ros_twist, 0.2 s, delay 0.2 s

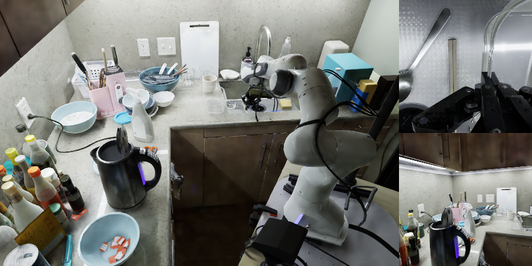R 464 -640 100, 20 6 -98, 80 57 20, 3. Camera 51 690 984, 39 -68 -62, -87 -49 0

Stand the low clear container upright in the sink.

twist: {linear: {x: 0.000, y: 0.003, z: -0.055}, angular: {x: 0.03, y: 0.01, z: -0.02}}
gripper: {position: 0.003}
